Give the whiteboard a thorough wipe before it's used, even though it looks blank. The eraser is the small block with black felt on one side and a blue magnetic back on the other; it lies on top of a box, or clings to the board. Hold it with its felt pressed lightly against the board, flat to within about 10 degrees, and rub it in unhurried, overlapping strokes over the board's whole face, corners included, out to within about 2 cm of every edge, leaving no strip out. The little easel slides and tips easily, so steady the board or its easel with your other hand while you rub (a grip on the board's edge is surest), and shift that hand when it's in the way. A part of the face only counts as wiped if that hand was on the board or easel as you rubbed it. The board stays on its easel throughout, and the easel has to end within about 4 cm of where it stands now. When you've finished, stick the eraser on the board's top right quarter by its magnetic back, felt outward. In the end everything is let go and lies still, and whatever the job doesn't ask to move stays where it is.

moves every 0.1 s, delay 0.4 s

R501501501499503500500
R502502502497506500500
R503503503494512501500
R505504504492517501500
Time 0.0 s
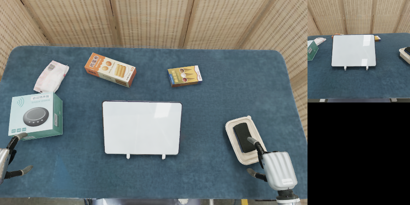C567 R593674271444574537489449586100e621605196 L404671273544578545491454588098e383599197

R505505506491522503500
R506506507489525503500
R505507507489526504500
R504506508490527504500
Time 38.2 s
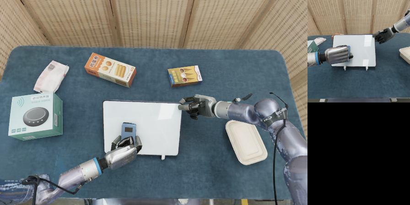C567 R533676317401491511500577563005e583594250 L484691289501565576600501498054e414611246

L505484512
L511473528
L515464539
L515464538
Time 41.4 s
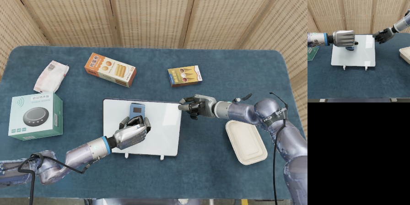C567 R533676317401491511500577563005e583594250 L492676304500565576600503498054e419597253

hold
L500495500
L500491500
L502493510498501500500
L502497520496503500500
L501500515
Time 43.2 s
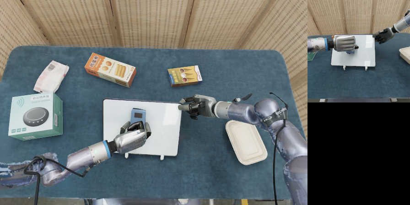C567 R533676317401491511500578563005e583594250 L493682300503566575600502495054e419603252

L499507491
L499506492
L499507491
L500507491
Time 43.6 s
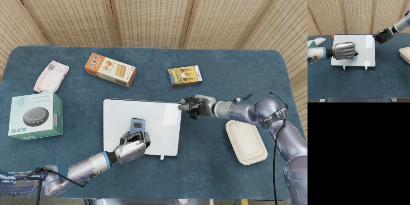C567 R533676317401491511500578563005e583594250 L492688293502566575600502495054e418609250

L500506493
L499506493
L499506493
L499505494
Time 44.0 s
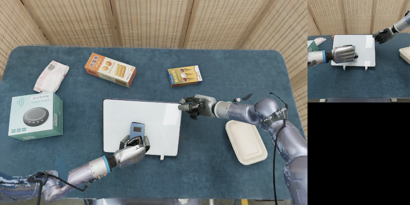C567 R533676317401491511499578563005e583594250 L492691290502566575600502495054e417611248

L499503496
L499502498
hold
L500502499
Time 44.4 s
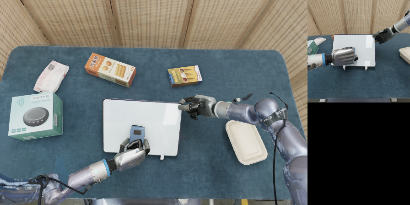C567 R533676317401491511499578563005e583594250 L492692288502567575600502495054e417613247

hold
hold
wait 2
L499504494
L499508489
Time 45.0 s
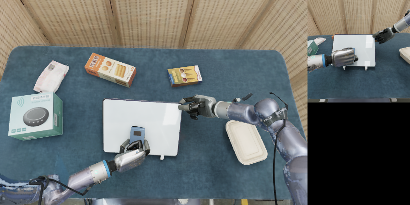C567 R533676317401491511499578563005e583594250 L492693287503567575600502495054e417614247

L500502492
L500493498
L505481515
L511473531
L514468538
L514470536
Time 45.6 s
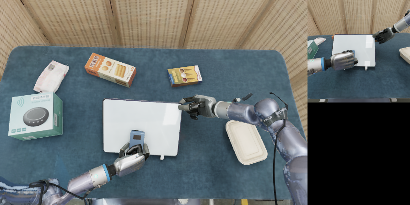C567 R533676317401491511499578563005e583594250 L492694284502567574600502495054e416614246

L514470535
L513469537
L513469538
L513469537
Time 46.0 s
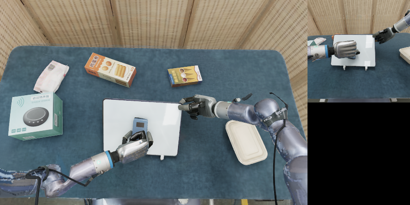C567 R533676317401491511499578563005e583594250 L495684295502567574600502495054e419605251

L508484521
L504499506
L501512492
L499514488
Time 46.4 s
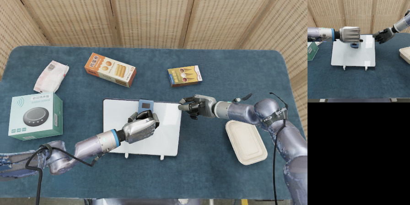C567 R533676317401491511499578563005e583594250 L500673310502568573600501496054e424596255

L499516482
L500518477
L500519476
L499519476
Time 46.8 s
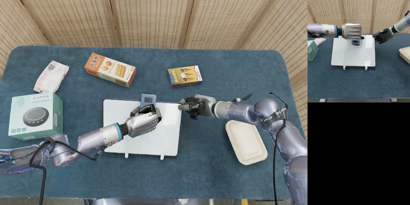C567 R533676317401491511499578563005e583594250 L502673312502566575600502495054e425595256

L499518476
L499519475
L499517478
L500514481
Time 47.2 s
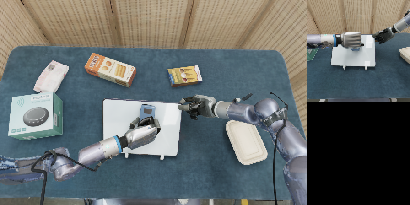C567 R533676317401491511499578563005e583594250 L501680303502566575600503495054e423602254

L500511485
L500506491
L500505493
L500505492
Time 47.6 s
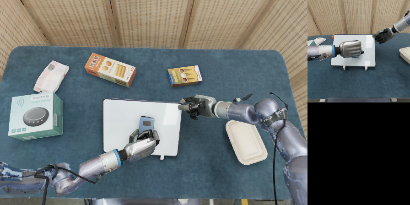C567 R533676317401491511499578563005e583594250 L501687294502566575600502495054e422609251

L500506492
L500504494
L500504494
L500504495
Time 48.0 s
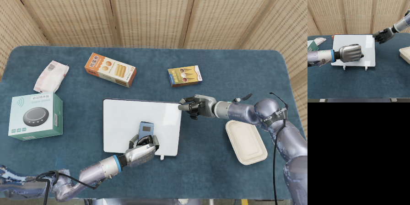C567 R533676317401491511499578563005e583594250 L500690290502567575600502495054e421612250

L500504495
L500502496
L500501498
hold
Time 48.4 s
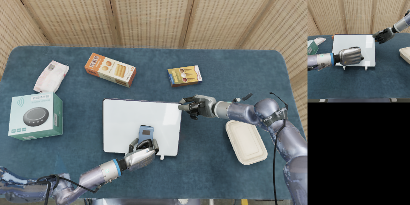C567 R533676317401491511499578563005e583594250 L500692288502567574600502495054e421614249

hold
hold
hold
L500503495
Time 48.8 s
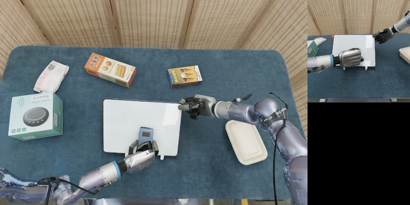C567 R533676317401491511499578563005e583594250 L500693286502567574600502495054e421616248

L500507490
L500502492
L500493497
L501482516
L502475532
L502469539
L503470536
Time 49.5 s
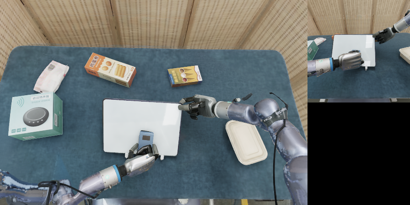C567 R533676317401491511499578563005e583594250 L500694283503567574600502495054e420616247

L503470536
L502470538
L503470538
L503470537
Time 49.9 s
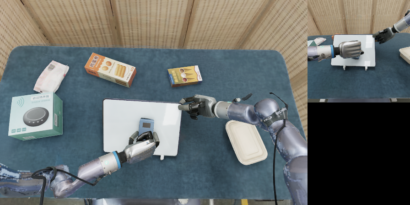C567 R533676317401491511499578563005e583594250 L501684295502568574600501495054e421607252

L502484521
L501500506
L501512493
L499514489
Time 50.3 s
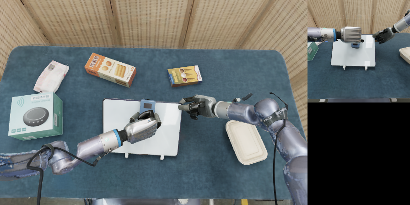C567 R533676317401491511499578563005e583594250 L502673310502568573600501496054e424596255

L499517482
L499519477
L499520476
L498519477
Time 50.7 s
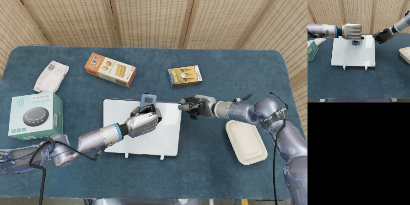C567 R533676317401491511499578563005e583594250 L502673312502566575600502495054e425596255

L498520476
L498521475
L498519477
L498516480
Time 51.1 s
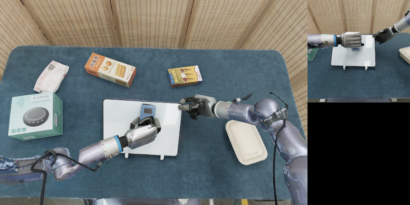C567 R533676317401491511499578563005e583594250 L501680304503566575600502495054e423602254

L499513484
L500508491
L499507493
L499507492
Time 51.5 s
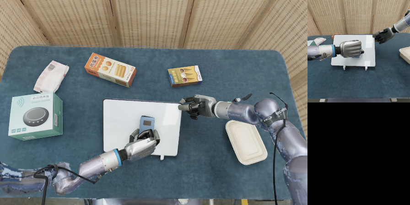C567 R533676317401491511499578563005e583594250 L501687295503566575600502495054e421609251

L499507492
L499506494
L499505494
L499505494
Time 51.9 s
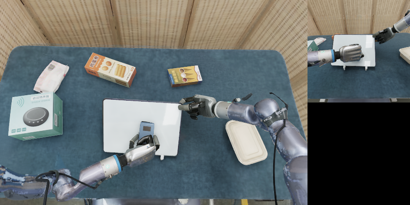C567 R533676317401491511499577563005e583594250 L501690290503566575600502495054e421613249

L499506494
L500505495
L499502498
hold
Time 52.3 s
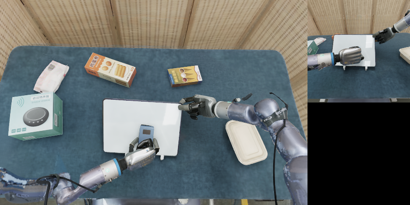C567 R533676317401491511499578563005e583594250 L501692288503566575600502495054e420615248

hold
hold
L499505495
L499509490
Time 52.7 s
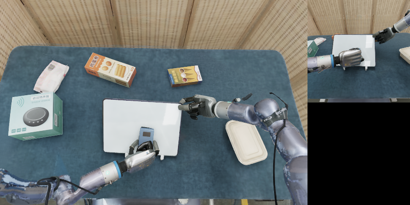C567 R533676317401491511499577563005e583594250 L501693286503567575600502495054e420616248

L500503491
L500494496
L496481515
L493473532
L493468540
L494470536
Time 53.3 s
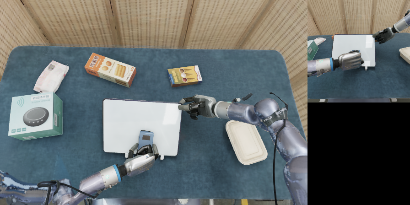C567 R533676317401491511499578563005e583594250 L500694283502567574600502495054e420617247

L494470537
L493469538
L494468538
L494469537
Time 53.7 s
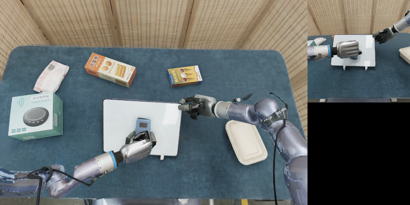C567 R533676317401491511499578563005e583594250 L497685295502568573600501496054e419606251

L497485521
L500500505
L501511492
L500513489
